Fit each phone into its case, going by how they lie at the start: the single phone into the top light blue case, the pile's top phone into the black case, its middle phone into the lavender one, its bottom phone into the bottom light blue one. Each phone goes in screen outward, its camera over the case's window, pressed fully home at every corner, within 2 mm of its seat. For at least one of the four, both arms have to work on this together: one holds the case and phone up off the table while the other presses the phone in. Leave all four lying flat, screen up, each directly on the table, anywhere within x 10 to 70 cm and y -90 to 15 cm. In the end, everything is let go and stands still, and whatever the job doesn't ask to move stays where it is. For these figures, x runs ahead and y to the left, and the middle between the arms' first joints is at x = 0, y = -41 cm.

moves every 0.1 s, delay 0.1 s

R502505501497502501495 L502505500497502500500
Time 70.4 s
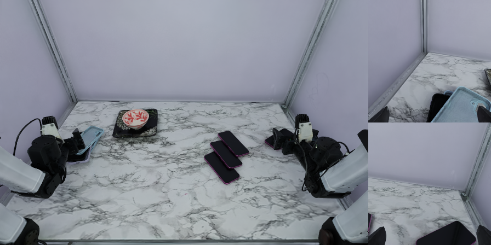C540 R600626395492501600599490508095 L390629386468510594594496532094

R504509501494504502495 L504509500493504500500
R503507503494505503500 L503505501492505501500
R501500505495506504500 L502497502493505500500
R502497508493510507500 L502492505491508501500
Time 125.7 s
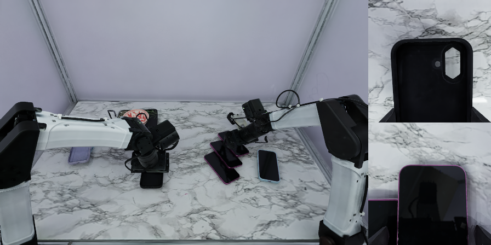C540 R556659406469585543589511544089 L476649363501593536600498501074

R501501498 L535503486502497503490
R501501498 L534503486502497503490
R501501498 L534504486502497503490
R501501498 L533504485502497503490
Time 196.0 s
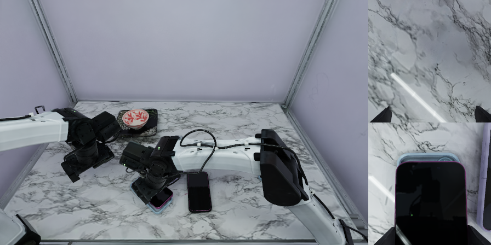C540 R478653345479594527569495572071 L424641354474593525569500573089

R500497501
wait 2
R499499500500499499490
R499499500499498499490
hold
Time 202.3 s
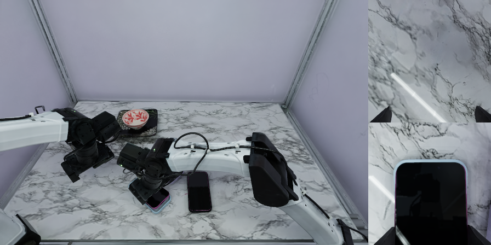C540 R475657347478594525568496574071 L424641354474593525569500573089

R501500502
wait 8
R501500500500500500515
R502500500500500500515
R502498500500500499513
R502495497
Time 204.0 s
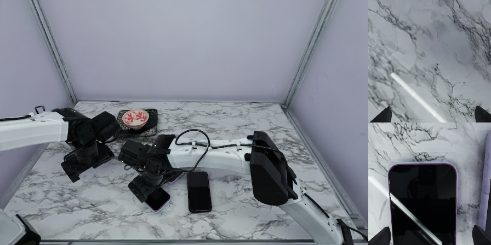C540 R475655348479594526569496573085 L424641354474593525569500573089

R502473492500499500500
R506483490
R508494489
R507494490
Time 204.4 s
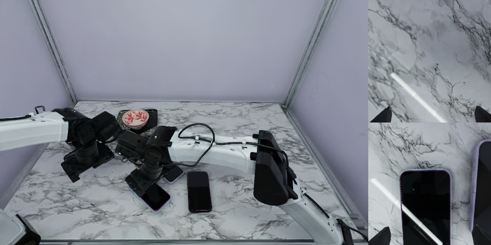C540 R474648349477594526569496573085 L424641354474593525569500573089

R505493490499498500460
R503492491500498501460
R501494492500499501460
R496492493501499504481
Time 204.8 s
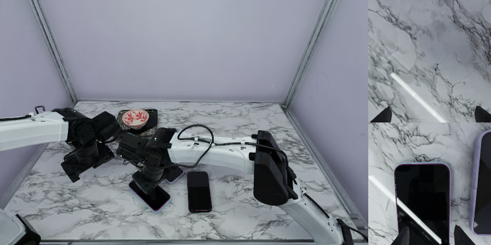C540 R476651348480595525569495573044 L424641354474593525569500573089

R494496495501499505487
R495503495501499505500
R496505495501499504500
R495504495501499504500
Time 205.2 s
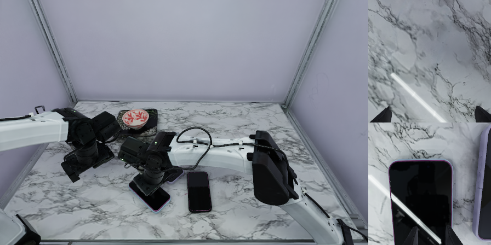C540 R477655348481595525569495573029 L424641354474593525569500573089

R494499495501499505500
R494498495501499505500
R496500494501499503500
R497503494
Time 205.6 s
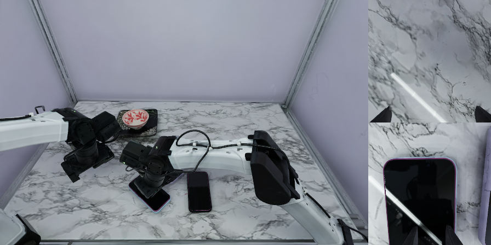C540 R477657348479594526569495573029 L424641354474593525569500573089

R498505494
R499507494
R500509494
R500511494
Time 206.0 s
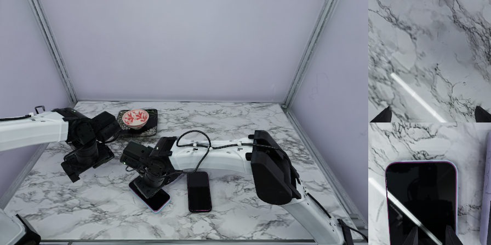C540 R476657348477594526569496573029 L424641354474593525569500573089

R502513493
R503514493499499498500
R503514493
R503510493
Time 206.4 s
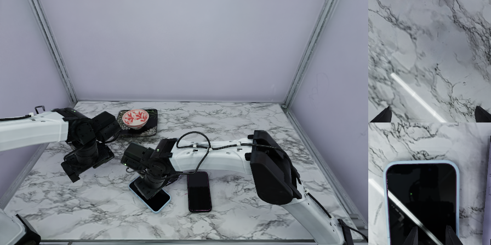C540 R476659348477593527569496573029 L424641354474593525569500573089

R502510493
R502510493
R502510493
R502510493
R503510493
R503510493
R503510494
R503510494498499498500
R503510494498499498500
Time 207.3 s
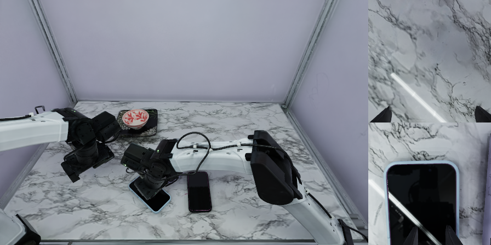C540 R476658348476593528569496572029 L424641354474593525569500573089

R503510494498499498500
R503509494498499498500
R503509494497499498500
R503509494497499498500
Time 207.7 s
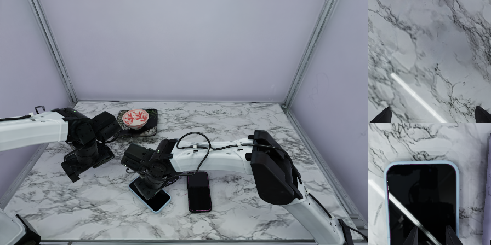C540 R476658348476593528569496572029 L424641354474593525569500573089

R503510494497499498500
R502505494
R502501494498499499500
R500489494499499502500
R498476495500499504500
R501463494501499506500
R503450493501499508500
R511448490500499506500
R515449489500499505500
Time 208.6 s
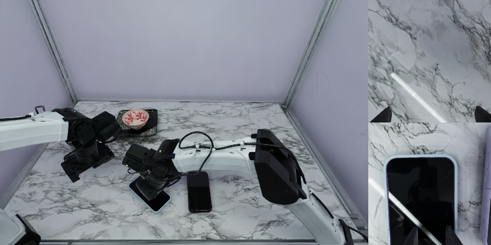C540 R477656347476593528569496573029 L424641354474593525569500573089

R518459489499499502540
R521470488498499500540
R514478491498499500540
R512479491498499500519
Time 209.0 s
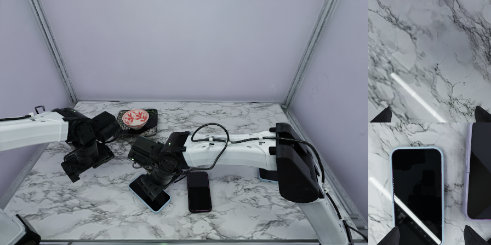C540 R483649345476593528568496573070 L424641354474593525569500573089

R509476492499499502513
R509474492
R509473492499499503500
R506472493499499503500
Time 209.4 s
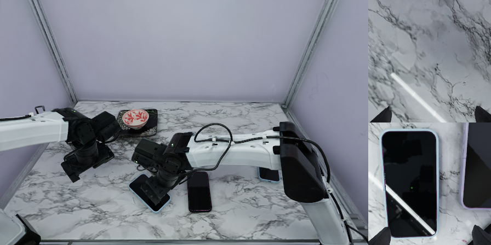C540 R487649344480594527568494573085 L424641354474593525569500573089

R504474494499499503500
R505476493
R506477493
R506476493499499503500
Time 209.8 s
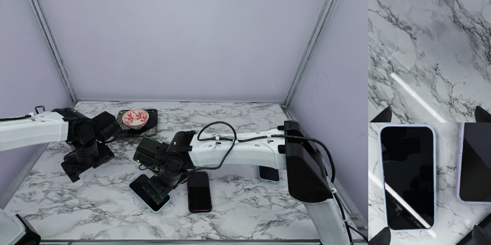C540 R489648343481595526568494573085 L424641354474593525569500573089

R504475493500499504500
R501475495500499504500
R500477495500500504500
R499477496500500504500
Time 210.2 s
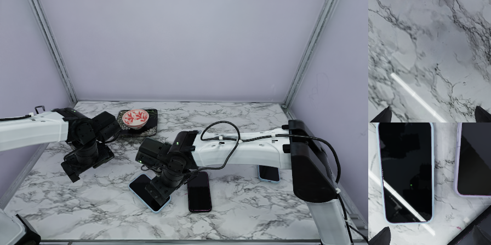C540 R491648342482595526568493573085 L424641354474593525569500573089

R499478497500500504500
R498477497500500504500
R498479498500500505500
R497483499500500504500
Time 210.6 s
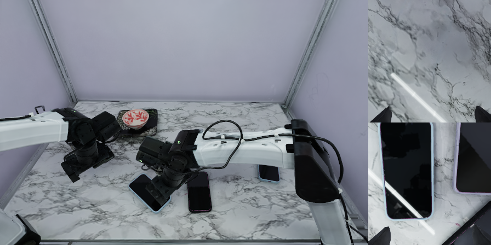C540 R491646342481595526568493573085 L424641354474593525569500573089

R496490499499500503500
R496497500
R497501500
R499504500
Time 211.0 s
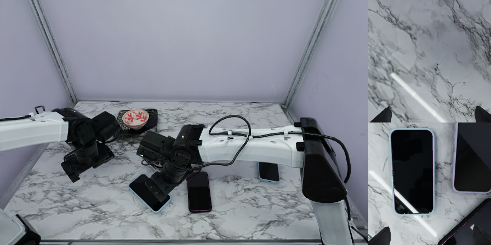C540 R490641341477594526568496573085 L424641354474593525569500573089

R500505500
R500506501
R500506501
R500505501
R500505501
R500505501
R500505501
R500504501
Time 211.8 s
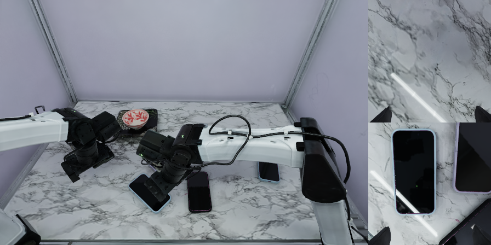C540 R490641341478594525568496573085 L424641354474593525569500573089

R500502501
hold
hold
hold
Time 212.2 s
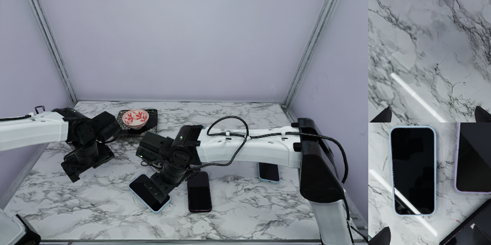C540 R490642341478594525568496573085 L424641354474593525569500573089

hold
hold
hold
hold
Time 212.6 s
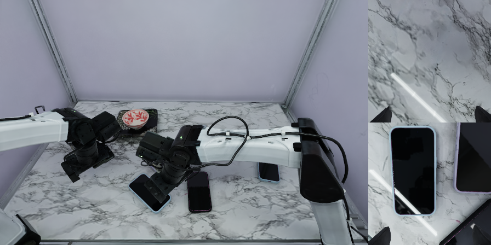C540 R490642341478594525568496573085 L424641354474593525569500573089

hold
hold
hold
hold
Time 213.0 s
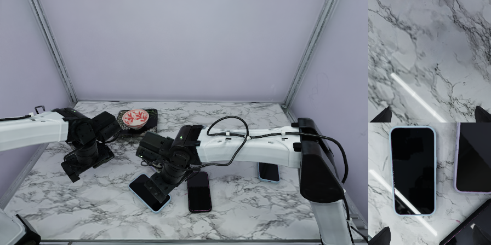C540 R490642341478594525568496573085 L424641354474593525569500573089

hold
hold
hold
hold
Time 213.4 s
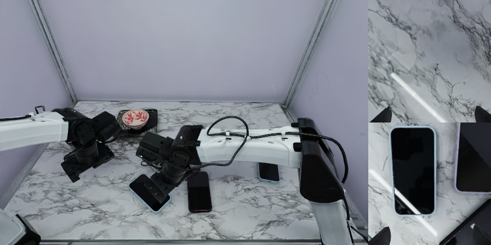C540 R490642341478594525568496573085 L424641354474593525569500573089

done
